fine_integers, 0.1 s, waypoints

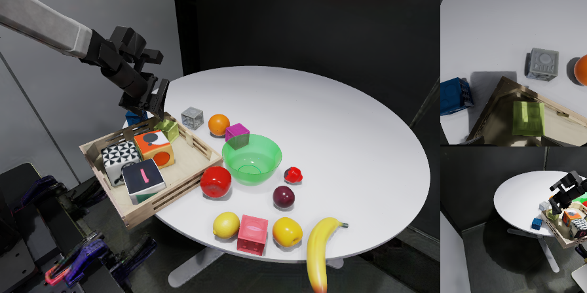R 409 118 101, 56 19 -81, 35 -93 2, 74. Camera 126 -430 484, 55 52 -65, 68 -73 0
40899,11789,10123,-28535,-5345,-9389,7400

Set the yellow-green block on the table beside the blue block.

41338,9764,10353,-28708,-4666,-9520,7392
